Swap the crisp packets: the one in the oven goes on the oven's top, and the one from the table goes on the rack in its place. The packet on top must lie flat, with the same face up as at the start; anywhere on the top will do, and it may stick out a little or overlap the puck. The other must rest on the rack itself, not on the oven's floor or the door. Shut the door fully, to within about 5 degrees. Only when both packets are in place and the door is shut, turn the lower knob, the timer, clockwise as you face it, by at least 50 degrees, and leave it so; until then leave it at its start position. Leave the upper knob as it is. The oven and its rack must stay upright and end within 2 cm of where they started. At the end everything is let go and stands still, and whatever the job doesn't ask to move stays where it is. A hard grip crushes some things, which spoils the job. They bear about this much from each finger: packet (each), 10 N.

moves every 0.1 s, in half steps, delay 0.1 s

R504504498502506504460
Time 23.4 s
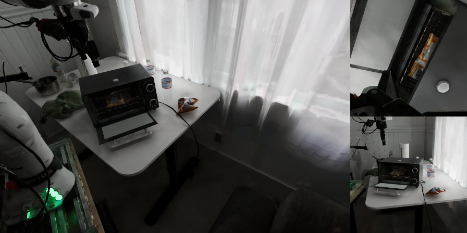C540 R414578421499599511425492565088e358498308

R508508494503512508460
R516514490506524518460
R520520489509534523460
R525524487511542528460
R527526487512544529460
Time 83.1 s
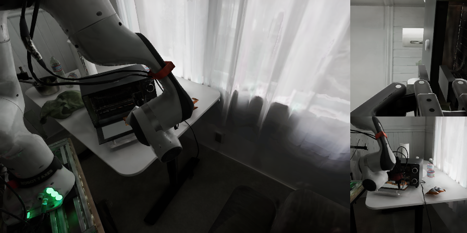C540 R454604408454499589501600502019e427503348

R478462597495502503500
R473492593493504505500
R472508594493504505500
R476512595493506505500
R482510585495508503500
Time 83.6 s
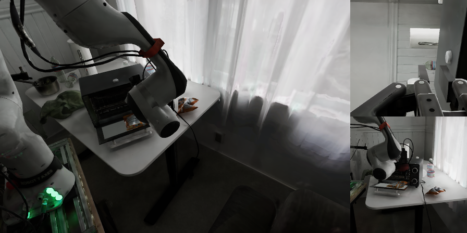C540 R450597423452498588501600503019e419498349

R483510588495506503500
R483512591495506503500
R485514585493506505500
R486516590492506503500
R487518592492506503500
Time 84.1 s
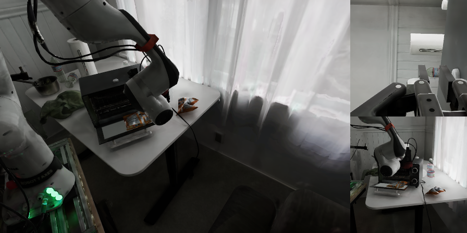C540 R445597439453498588501600503019e418499353

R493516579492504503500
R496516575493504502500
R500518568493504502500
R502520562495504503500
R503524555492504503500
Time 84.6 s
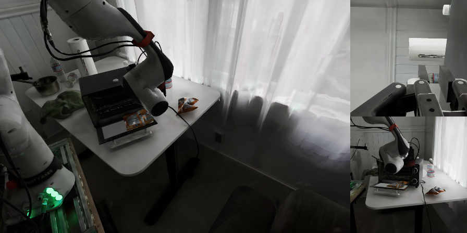C540 R442598451453498588502600503019e417499357

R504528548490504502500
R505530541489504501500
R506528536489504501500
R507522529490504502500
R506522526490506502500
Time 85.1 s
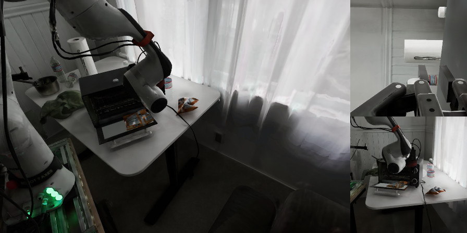C540 R440601456453501588502600501019e417500360

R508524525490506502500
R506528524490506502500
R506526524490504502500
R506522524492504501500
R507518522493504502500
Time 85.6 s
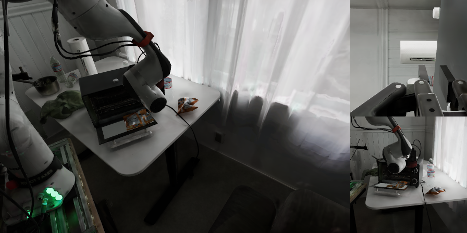C540 R440603457453503588503600498019e417501361

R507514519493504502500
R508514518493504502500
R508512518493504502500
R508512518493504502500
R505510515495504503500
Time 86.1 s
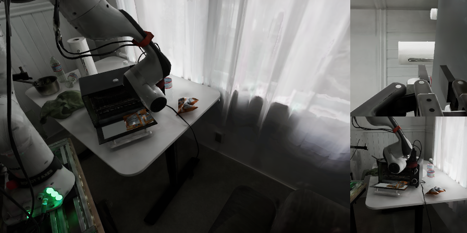C540 R440604458453504588503600497019e417501362

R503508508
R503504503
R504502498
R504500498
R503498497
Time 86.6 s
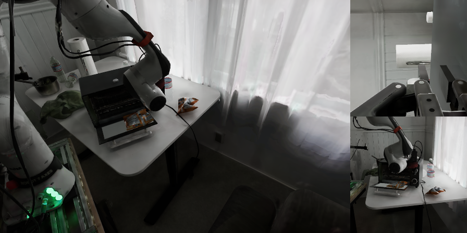C540 R441605460454505589501600495019e417502363

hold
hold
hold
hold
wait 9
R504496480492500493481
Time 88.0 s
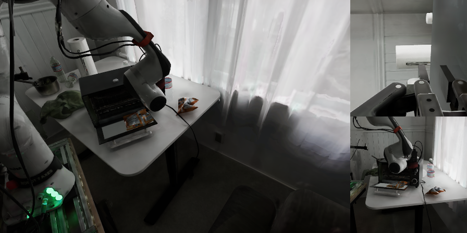C540 R441605460455505589502600495019e417501362

R510496461484500491481
R516496435472498484485
R519492413462500480495
R511486425469500484500
R503490423466500481500
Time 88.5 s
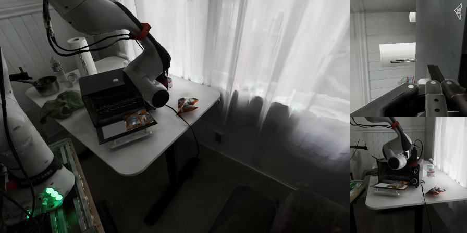C540 R445606453455519587508598483000e413498357

R495506422460500479500
R484528426454500477500
R475538434451500474500
R469546441451500474500
R465552446450500473500
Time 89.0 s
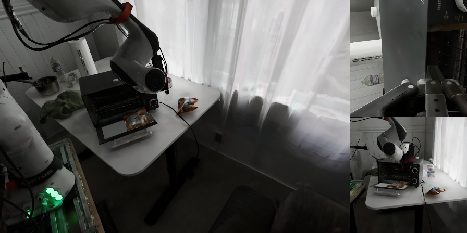C540 R446610441460546579520589458000e404492347

R465560449450498473500
R465566452450498473500
R467576464457498476500
R471580478464500480500
R476580485470500482500
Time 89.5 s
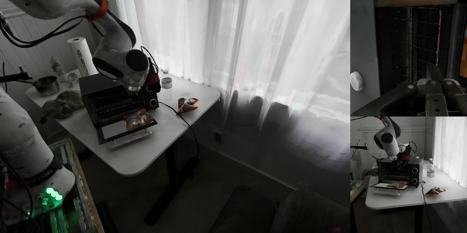C540 R441622434469573561532569435000e397491344

R484576491476498488500
R489568498482498490500
R493558502485500493500
R498548506490500494500
R499538510492500493500
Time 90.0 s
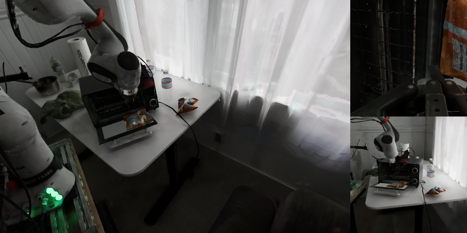C540 R437633432473582551536558427000e398492349

R504526511495500496500
R505522512497498495500
R507522514497498495500
R504526514497498495500
R503528515497498495500
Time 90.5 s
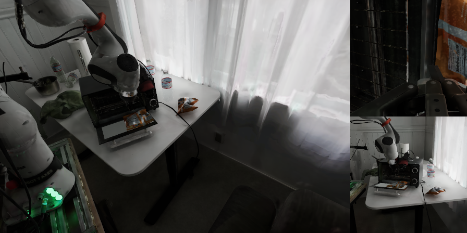C540 R436637433474583549536555425000e400493352

R502526513497498495500
R504520511497498495500
R507516511500498494500
R507510511
R506510508
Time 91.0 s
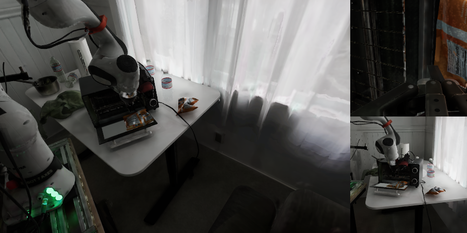C540 R435639433474584547536554424000e401493355

R506508508500496494500
R505508507
R503506505
R504504501
R504502498
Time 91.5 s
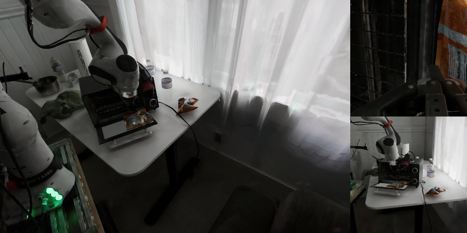C540 R436640435476585547539553424000e401494356

R504500498
hold
hold
hold
hold
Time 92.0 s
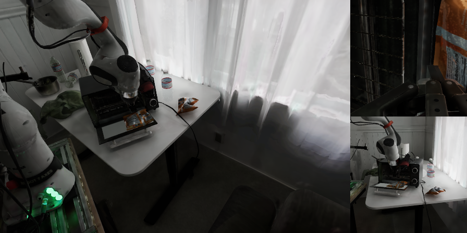C540 R437641434476585547539553424000e402494357

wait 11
R497514503497500500500
R496530507496500499500
R497546513493500496500
R500562516490500494500
R503562515490500494500
R503560515490500494500
R505544512491498495500
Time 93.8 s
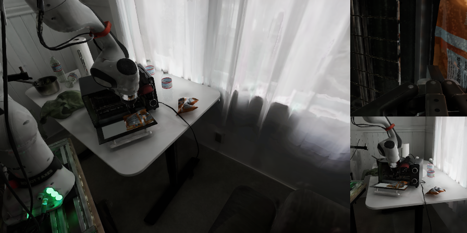C540 R435647436477586545538550423000e404496362

R508530509494498495500
R514516496494498495500
R516508485495500493500
R519504474494498495500
R520502464494498495500
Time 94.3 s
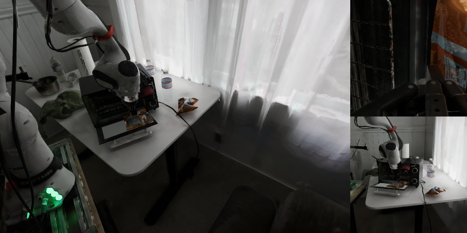C540 R436650437477588543539548421000e405498365

R521500457492498493500
R518496452491498495500
R516494451491498495500
R515490449493500496500
R513488448493500496500
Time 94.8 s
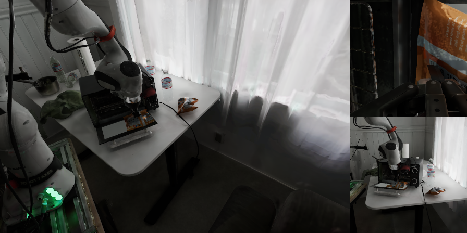C540 R440650432479589541540546421000e406498364

R512486449493500496500
R507488458494500498500
R504488461494500498500
R503490463494500498500
R503490463493500499500
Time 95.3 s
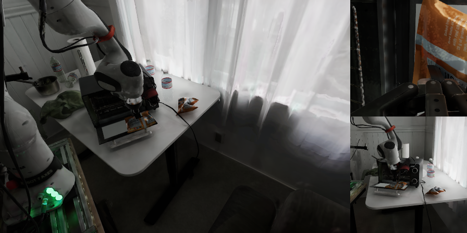C540 R442649427480590539541544420000e405497361

R502492467493500499500
R502492467
R502492467
R503492466
R499492470
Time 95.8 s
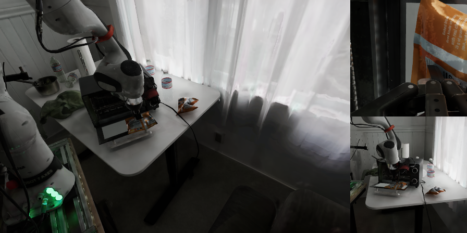C540 R444649424481591538542542420000e405496360

R497492476
R494494479
R493494481
R493494481
R493494484
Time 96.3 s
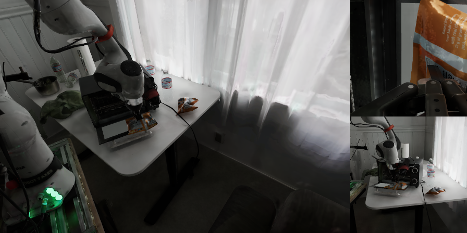C540 R444648423481591537542542419000e405496359

R493494486
R494496492
R494498498
R496498502
R497500503
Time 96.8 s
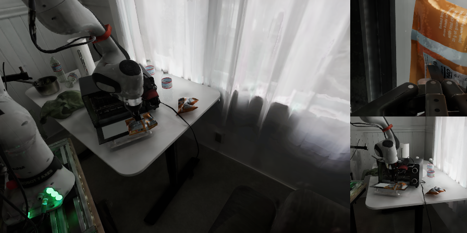C540 R444648420481591536541541419000e404495357

R497500503
hold
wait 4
R505500497
R508498491
R509498487
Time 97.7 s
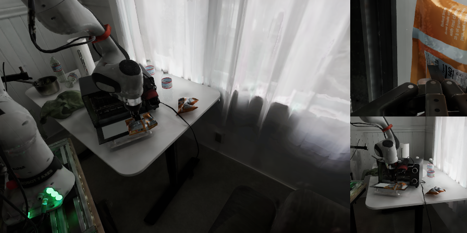C540 R443648420481591536541541419000e404495357

R510496482
R510496482
R510494479
R506496484
R503496487
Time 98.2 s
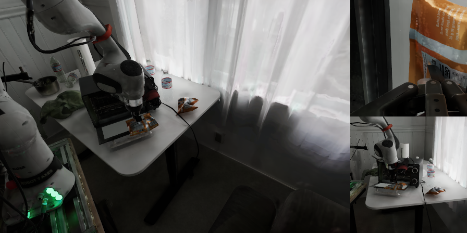C540 R445647418481591536541541418000e404494356

R502480491503500500500
R502464494506500502500
R501446496509500502500
R501434496510500503500
R506438484516502506500
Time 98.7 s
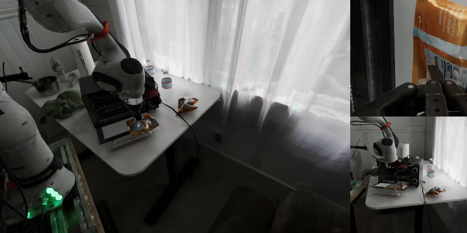C540 R445643418479590538541543420000e402493352

R512444471522502508500
R524458447531504513500
R534468429539504515500
R544472421544506516500
R548476420547506516500
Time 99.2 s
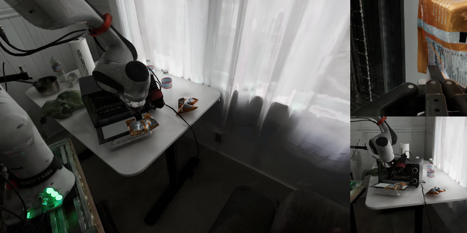C540 R448635411472581551534559427000e400491343

R549482424548506515500
R552492426548504515500
R562512427545504515500
R569532425544502514500
R562542446529500509500
